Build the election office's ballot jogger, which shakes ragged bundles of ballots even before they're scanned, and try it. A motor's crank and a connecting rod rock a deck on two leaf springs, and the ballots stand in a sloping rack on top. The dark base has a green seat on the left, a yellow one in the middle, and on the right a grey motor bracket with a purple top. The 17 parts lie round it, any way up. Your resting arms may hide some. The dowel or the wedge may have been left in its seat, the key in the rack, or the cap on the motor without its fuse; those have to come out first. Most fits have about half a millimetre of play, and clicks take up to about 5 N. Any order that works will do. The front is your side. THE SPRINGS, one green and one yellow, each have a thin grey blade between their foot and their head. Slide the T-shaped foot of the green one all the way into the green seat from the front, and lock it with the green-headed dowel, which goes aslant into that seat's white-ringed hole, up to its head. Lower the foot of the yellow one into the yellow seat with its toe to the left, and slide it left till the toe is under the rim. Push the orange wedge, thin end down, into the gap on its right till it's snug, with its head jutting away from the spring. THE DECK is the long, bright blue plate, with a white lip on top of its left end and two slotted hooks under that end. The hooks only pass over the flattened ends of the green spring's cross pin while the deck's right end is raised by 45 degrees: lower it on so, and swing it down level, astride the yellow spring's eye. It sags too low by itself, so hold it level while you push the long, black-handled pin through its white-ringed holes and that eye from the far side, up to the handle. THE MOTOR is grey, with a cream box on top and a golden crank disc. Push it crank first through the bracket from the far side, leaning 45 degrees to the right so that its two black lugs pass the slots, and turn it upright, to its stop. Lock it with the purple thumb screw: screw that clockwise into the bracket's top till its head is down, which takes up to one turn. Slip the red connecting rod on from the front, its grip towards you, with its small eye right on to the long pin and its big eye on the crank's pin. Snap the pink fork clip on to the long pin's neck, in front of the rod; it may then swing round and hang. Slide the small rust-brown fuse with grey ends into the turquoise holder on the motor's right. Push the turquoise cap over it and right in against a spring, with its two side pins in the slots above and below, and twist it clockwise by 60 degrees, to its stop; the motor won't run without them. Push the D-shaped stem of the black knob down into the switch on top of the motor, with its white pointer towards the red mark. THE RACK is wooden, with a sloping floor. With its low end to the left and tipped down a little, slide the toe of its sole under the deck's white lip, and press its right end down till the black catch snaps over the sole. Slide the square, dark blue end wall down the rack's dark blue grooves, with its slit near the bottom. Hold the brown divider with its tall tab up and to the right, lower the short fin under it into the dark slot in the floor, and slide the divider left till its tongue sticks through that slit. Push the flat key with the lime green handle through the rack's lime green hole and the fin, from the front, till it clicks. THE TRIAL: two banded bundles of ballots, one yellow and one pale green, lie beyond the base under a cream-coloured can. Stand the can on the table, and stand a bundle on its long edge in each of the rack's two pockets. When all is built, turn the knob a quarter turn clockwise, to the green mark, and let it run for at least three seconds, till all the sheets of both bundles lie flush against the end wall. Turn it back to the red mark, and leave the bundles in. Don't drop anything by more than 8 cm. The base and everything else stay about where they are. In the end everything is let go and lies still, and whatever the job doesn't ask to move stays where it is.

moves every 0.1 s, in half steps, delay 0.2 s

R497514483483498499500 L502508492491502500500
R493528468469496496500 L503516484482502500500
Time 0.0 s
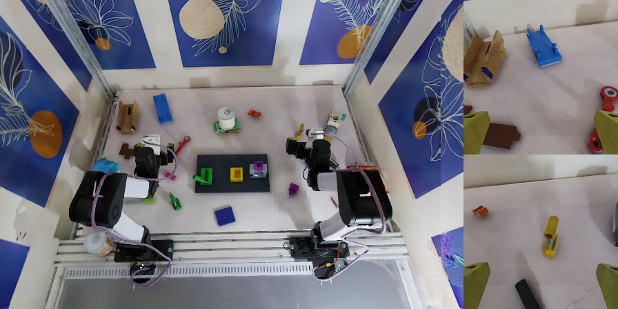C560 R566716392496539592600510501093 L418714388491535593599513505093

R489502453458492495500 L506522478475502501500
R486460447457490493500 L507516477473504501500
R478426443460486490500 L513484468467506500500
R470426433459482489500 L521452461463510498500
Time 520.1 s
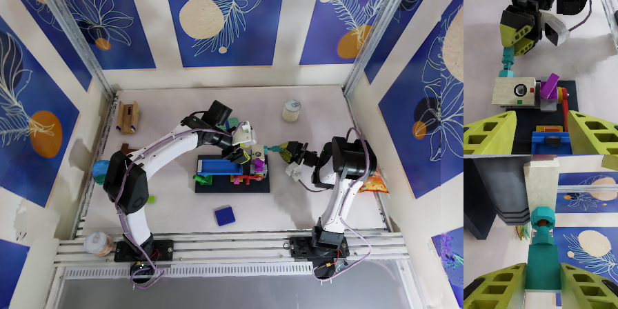C560 R540714381410503543499400504025 L511693362572570499499498400044

R500502496
hold
hold
hold
hold
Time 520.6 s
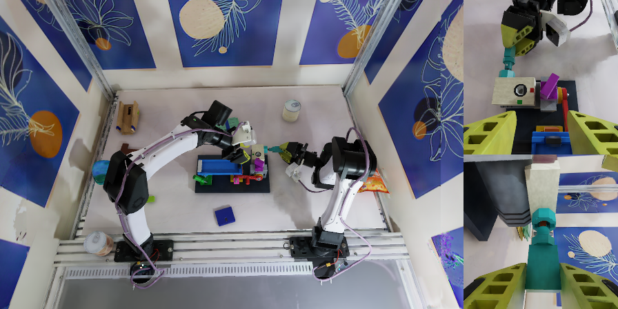C560 R540715381410503543499400504025 L511693362572570499499498400044

R500500500
R499500502
R497500501
R496498500
R493498501
R491498500
R493498501
R495498502
R496498500
R496498500
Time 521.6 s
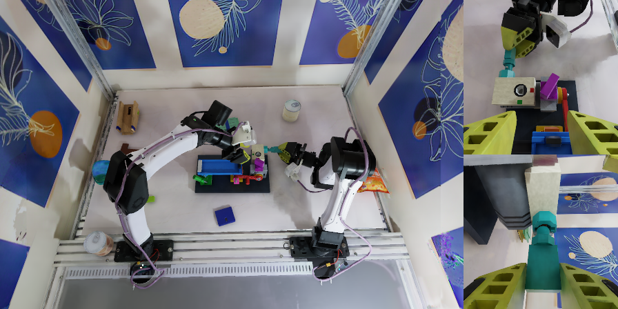C560 R539715381410503543499400505025 L511693362572570499499499400044

R493498501
R493496501
R493498501
R491498500
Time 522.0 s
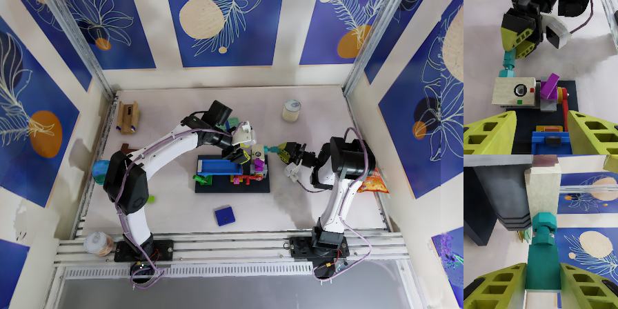C560 R539715381410503543499400505025 L511693362572570499499499400044

R491498500
R489498499
R492500498
R494500499
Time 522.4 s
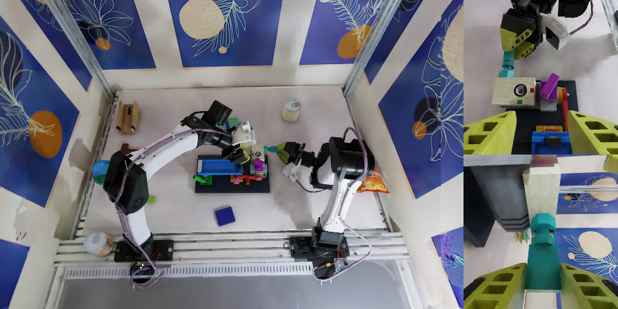C560 R538714381410503543499400504025 L511693362572570499499499400044

R496500498
R496500498
hold
hold
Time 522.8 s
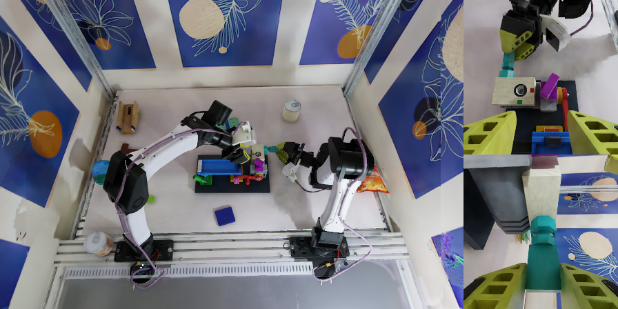C560 R537714381410503543499400504025 L511693362572570499499499400044

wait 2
R496500498
R495500497500496500490
R493500497
R491500496
R490500498
R486500496
R487500494500494500490
R487500494
R486500493500494500490
R486500493500494500490
